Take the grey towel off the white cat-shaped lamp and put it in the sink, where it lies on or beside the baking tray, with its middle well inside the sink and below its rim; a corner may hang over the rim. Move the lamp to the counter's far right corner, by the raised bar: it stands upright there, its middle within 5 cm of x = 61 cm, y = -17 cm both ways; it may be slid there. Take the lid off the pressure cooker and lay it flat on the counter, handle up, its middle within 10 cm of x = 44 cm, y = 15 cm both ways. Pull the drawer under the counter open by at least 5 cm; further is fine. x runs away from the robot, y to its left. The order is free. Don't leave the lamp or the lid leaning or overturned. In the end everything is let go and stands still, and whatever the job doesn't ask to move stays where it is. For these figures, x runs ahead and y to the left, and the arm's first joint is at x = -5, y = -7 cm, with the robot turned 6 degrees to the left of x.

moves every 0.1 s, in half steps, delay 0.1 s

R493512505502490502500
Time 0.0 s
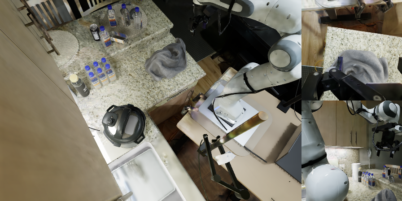C567 R569701443510597476423492436089e635634366

R488526510501482504500
R479548519503468507500
R474564527505458507500
R471574532505450507500
R473578535507446507500
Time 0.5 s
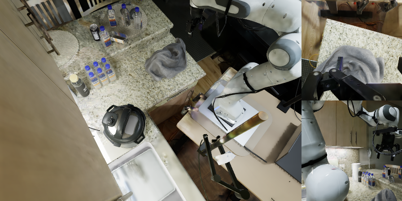C567 R565707445510597478434490426089e634634368

R473578537507444509500
R475576537507444509500
R475574537507444509500
R475574537507446509500
R475574535507446509500
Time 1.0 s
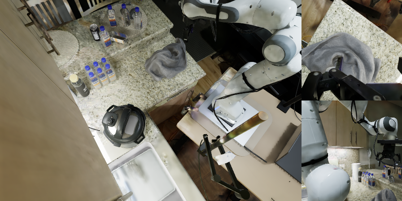C567 R559721451510598485462490408089e630633373

R475574535507444509500
R475574537507444509500
R475572537509444509500
R473572537509444509500
R473572537509444509500
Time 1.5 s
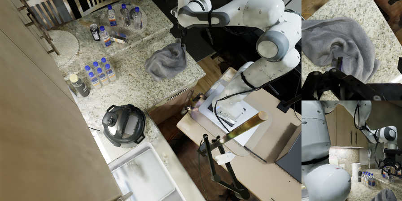C567 R553735456508599491495491401089e625633378

R473574537507444509500
R475570535507446509500
R482552528505460507500
R484544524505466507500
R485536520503468507500
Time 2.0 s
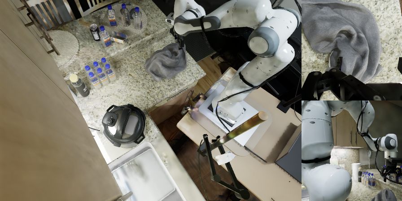C567 R547747462505600496525495403089e619634383

R485532518503470507500
R486530516503474507500
R488522512501482506500
R489520509501484506500
R489516507501486506500
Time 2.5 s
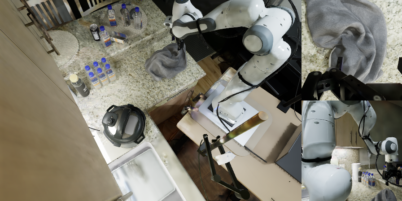C567 R545753465503600499539497408089e615635386

R489516507501486506500
R489516507501486506500
R489518507499486508500
R491514505499488506500
R493508503499492506500
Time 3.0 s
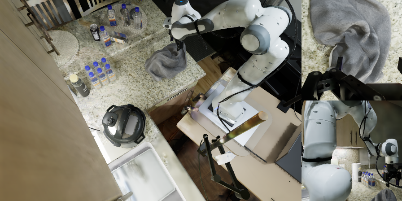C567 R544756466502600500546499411089e614635387

R496504501499496506500
R496500501499498506500
hold
hold
hold
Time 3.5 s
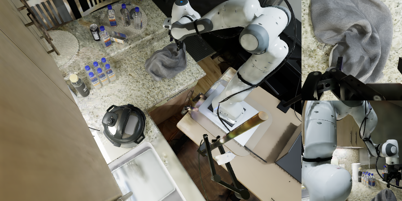C567 R543756466501600499548499412089e613636388

hold
hold
hold
hold
hold
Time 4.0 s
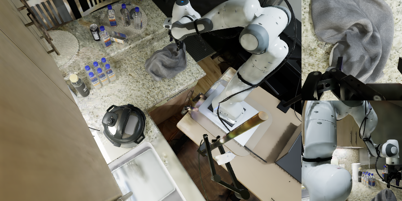C567 R543757466500600499548499412089e613636388

hold
R493518509500496500500
R483536518500494502500
R476562529500492502500
R471584536500490502500
R475574535500492500500
R477570531
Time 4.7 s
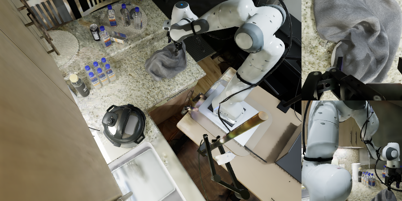C567 R541764468497600500552501414089e609637391

R480562527
R483542524
R483540518
R486538516
R486538514
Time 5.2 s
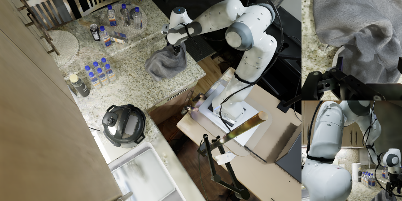C567 R540773471497600500553501415089e602640396

R486532512
R486530510
R484526510
R484526510
R485526508
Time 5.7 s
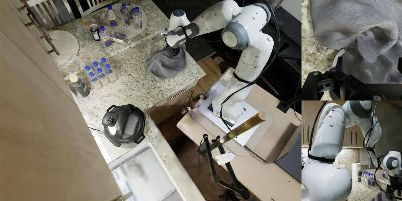C567 R539778471497600500553501415089e599641398

R487528508
R487526508
R489520509
R489518509
R491518509498500498460
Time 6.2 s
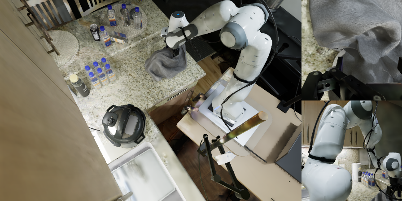C567 R539780471497600500553502415089e598642399

R491518509498500498460
R491518507498500498460
R496524499495500495460
R501528492495500495460
R504530488493498493460
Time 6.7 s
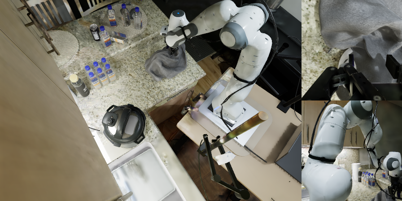C567 R537778474495600503553505415052e598642399

R504532486493498493460
R504532486493498493462
R504532484493498493472
R502534484493498493481
R502532484493498493482
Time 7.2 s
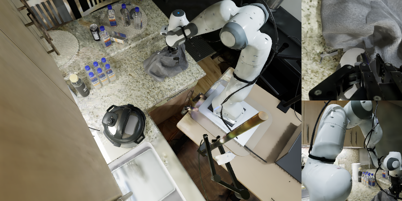C567 R537778474495600503552505415018e598642399

R502532484493498493482
R502532484493498493482
R502532484493498493490
R502532484493498493490
R502530484493498493490
R502530484493498493490
R502530484493498493490
R504530484493500493490
R502530484493500493490
R502530484493500493490
R502530484493500493490
R504530484493500493490
R504530484493500493490
R502530484493500493490
R498508486493500493490
R494486485493500493490
R488458484493500493490
R482432483493500495490
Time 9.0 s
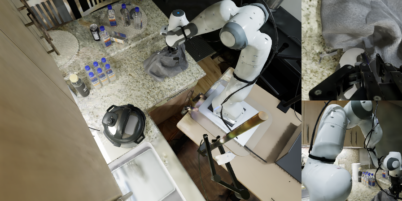C567 R537778474495600502553504415018e599642398

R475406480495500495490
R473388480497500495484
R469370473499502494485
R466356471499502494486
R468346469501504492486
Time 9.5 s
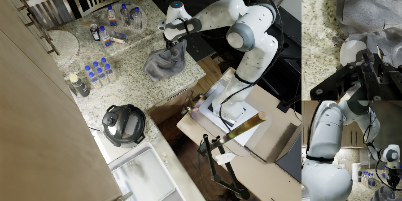C567 R532762471495600499555502416014e604639394

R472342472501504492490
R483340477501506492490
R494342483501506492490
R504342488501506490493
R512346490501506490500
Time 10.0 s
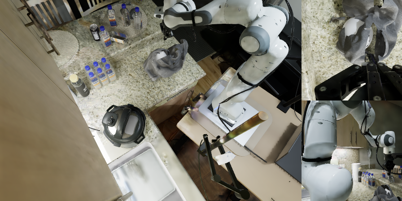C567 R526734465494600498555502417000e612635386

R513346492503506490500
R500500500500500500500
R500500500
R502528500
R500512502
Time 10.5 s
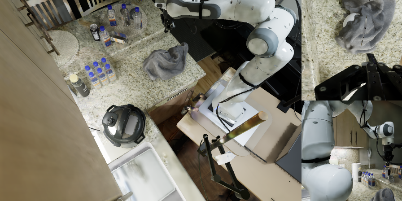C567 R526719464492600498556503417000e617634383

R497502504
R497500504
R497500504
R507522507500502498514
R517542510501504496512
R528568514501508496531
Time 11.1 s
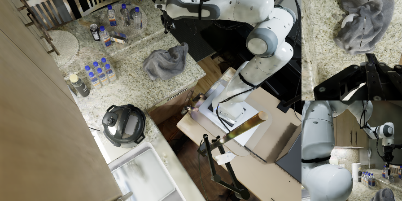C567 R526720464493600498555502417008e617634383

R538586515501510494521
R542588514501510494520
R545588512503510494534
R547588513503510494525
R545582512503510494522
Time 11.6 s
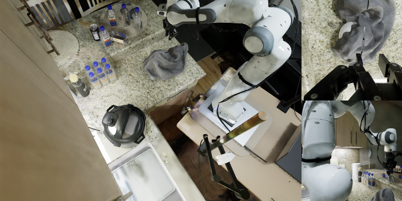C567 R531735466495600497552500414037e615635385

R545580512503510492536
R543574512505510493527
R539564512505510493518
R535554511505508493509
R529540510505508495500
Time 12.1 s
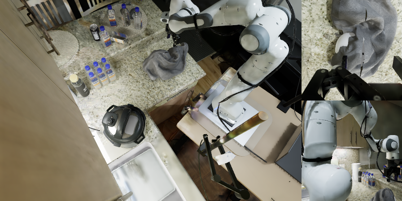C567 R537749467497600497548499412077e613635387

R525532510505508495512
R523528509505508495512
R521524507505506495510
R521524507505506495500
R521522507505506495500
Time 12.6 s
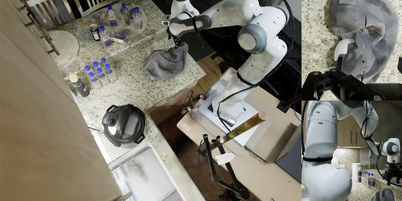C567 R540754468498600497546499411089e612636389

R521522507505506495500
R521522507505506495500
R517516506505506495500
R515510506505504495500
R513506506505504495500
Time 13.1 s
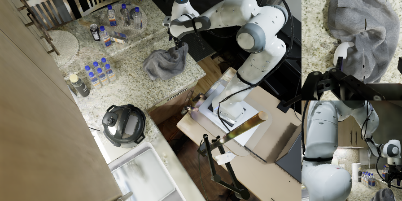C567 R541757469498600498545499411089e611636390

R511504506505504495500
R511504506505504495500
R511504506505504495500
R510504503
R506502501
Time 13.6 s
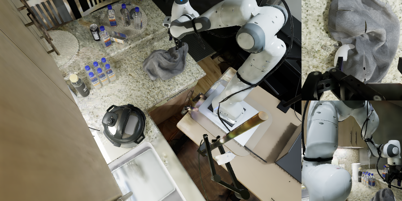C567 R542758469500600499544499410089e611636390

R504502499
hold
hold
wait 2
R508520485
R516542470500496500500
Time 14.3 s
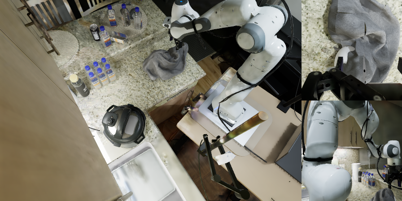C567 R543758469501600500543500410089e611636390

R522564457
R525576449500494500500
R523576449500492502500
R518574458500494502500
R512574469498494502500
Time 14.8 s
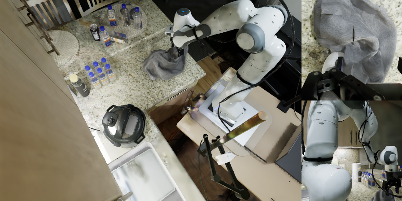C567 R547770462501600500545500410089e610636390

R505574480
R499576490
R495556495
R492554497
R490548499
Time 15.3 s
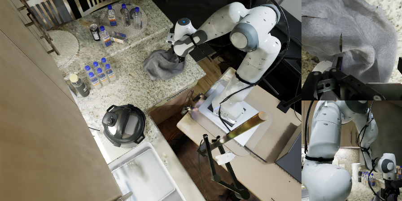C567 R550782459501600501545500411089e605638393

R490546499
R494540497
R497540495
R501544496
R503548494494498499500
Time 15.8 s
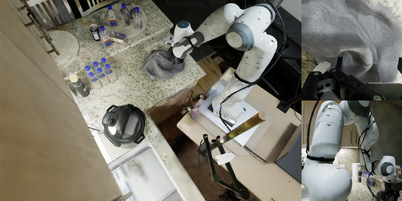C567 R548786460499600502546502411089e602640395

R503552494494498497500
R505554493494498497500
R507558491492496497500
R508560489493498495500
R510558489493498495500
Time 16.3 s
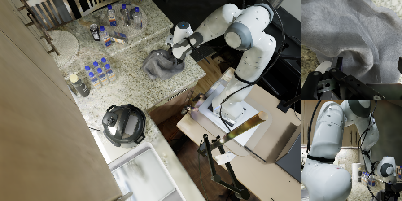C567 R547787461498600503546504411089e601640396

R510558489491498495500
R512558488491498495460
R512558488491498495460
R514558486491496495460
R519562478487496492460e464522529
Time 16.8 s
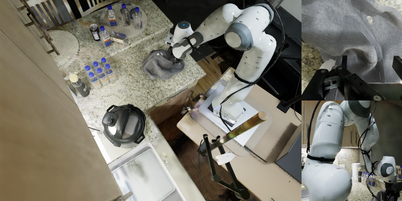C567 R546786462496600505545506411071e601640396

R520562475487496490460
R515548482489496492460
R508534485491498495460
R508528483490498497463
R511528481490498497468
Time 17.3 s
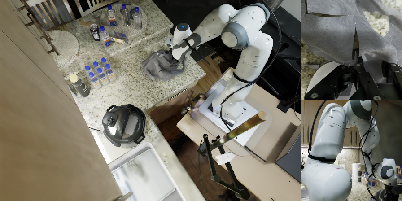C567 R547791461498600504546504411032e599642398

R511526481490498497468
R511526481490496497468
R511526481490496497490
R511526481490496497490
R511526481491498495490
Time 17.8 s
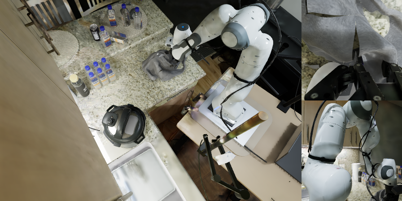C567 R548791461498600504546504411032e599642398

R511526481491498495490
R511526481491498495490
R511526481491498495490
R511526481491498495490
R511526481491498495490
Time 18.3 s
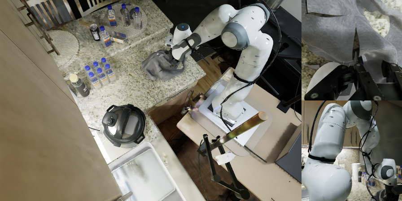C567 R548791461498600504546504411032e599642398

R511526481491498495490
R511526481491498495490
R511526481491498495490
R511526481491498495490
R509514481489496494490
R506500483487496494490
R504486484485496494490
R502474484485496494490
R500462488484494496490
R497450492486494496490
R497456495488494498490
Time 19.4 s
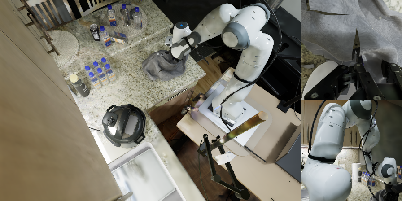C567 R548789460501600499546499411032e599641397

R498466498492496499490
R500478498494496499490
R502484498494496499490
R502486498494496499490
R502486498494496499490
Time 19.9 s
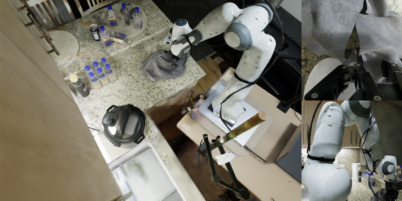C567 R547786460502600498546497411032e601640396

R502486498494496499490
R500490500
R498494500
hold
hold
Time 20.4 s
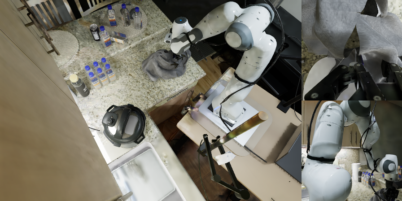C567 R548784460503600496548495412032e602640396

hold
hold
hold
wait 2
R492480501502500502490
R483456504504498503490
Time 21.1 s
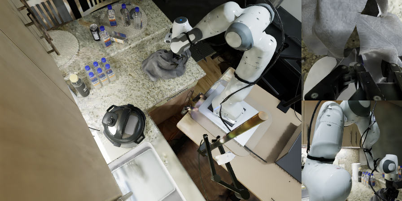C567 R547784460502600495548495412032e602640395

R475430505506498503490
R469410504506496503490
R467402503508496501490
R469400504510496501490
R467398505508498499490
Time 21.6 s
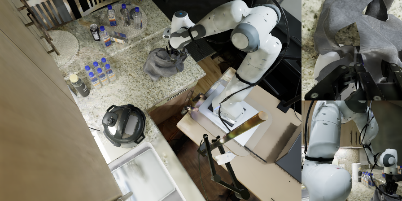C567 R543772461499600496550497413032e607638392

R465394505508502497490
R459388506507502497490
R454384508507504497490
R454382508507504495490
R458382508507504495490
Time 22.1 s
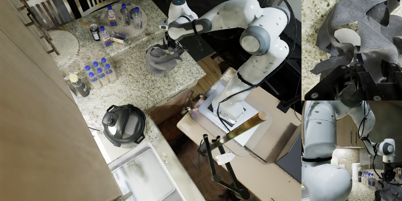C567 R535751461497600497552499414032e613635386

R464374509507504495490
R470366510507506495490
R480356509507506495490
R487350508507506495490
R491348507507506493490
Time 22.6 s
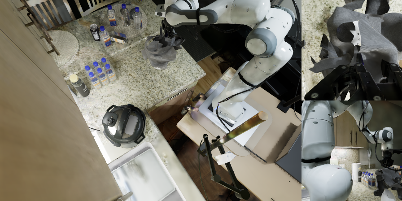C567 R529727460497600496552499415032e616634383

R493346507507506493490
R493348509507508493490
R490350511509508493490
R490370513509508493490
R490390515509508493490
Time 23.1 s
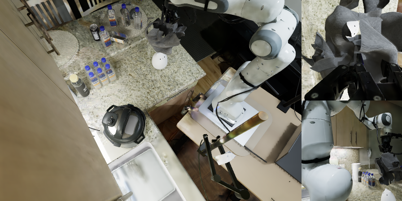C567 R528697459497600496553498415032e619634381

R490434517507508493490
R489470521507508493490
R486498524507508493490
R486510524507508493490
R486512524507508493490
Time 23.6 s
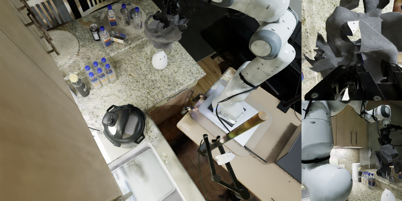C567 R529685458497600497553499415032e619634381

R489508523507508493490
R487506518507508495490
R490502513505506497490
R495500509
R497498504
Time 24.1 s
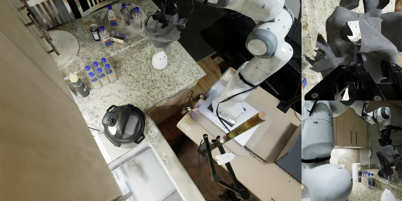C567 R527686460500600499550499413031e616634383

hold
hold
hold
hold
hold
